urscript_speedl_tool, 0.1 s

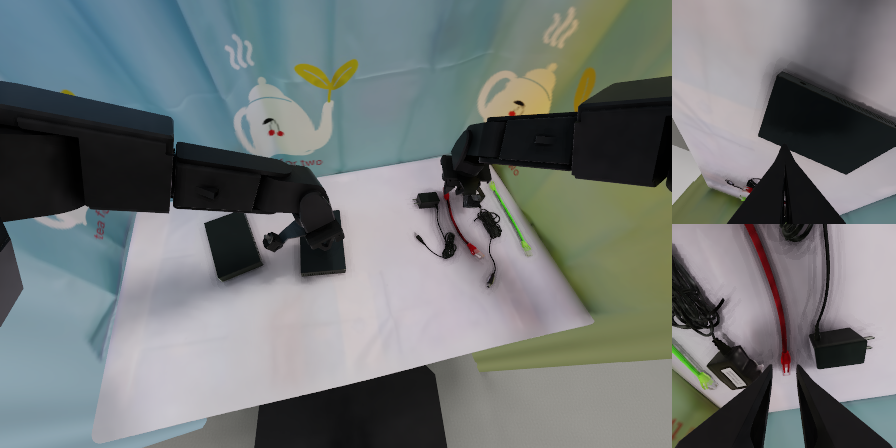R 285 550 419, 1 100 5, -100 0 10, 26. L -28 524 253, 18 97 -14, -43 21 88, 0. Base. Camera 587, -1 86 51, 100 2 0

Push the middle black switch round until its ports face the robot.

speedl(in_tool([0.000, 0.000, 0.000, 0.00, 0.00, 0.00]), a=5) # right
rq_move(191) # right
speedl(in_tool([-0.017, 0.056, -0.010, -0.11, -0.08, -0.69]), a=5) # left
rq_move(217) # left
set_base([0.000, 0.000, 0.00])
